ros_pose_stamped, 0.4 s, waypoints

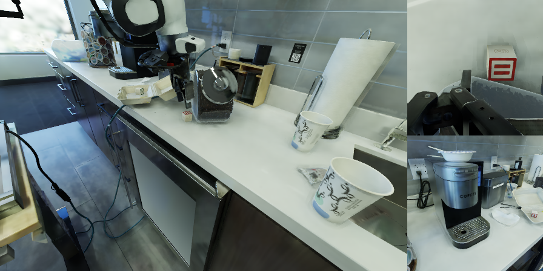R 567 -293 76, 20 -5 -98, 27 96 0, 64. Camera 202 -706 298, 64 54 -55, 68 -72 9
pose: {position: {x: 0.5671, y: -0.2926, z: 0.0755}, orientation: {x: 0.137, y: 0.985, z: -0.013, w: 0.103}}
gripper: {position: 0.0641}

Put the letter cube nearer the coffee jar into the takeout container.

pose: {position: {x: 0.5790, y: -0.2944, z: 0.0211}, orientation: {x: 0.133, y: 0.986, z: -0.014, w: 0.101}}
gripper: {position: 0.0644}
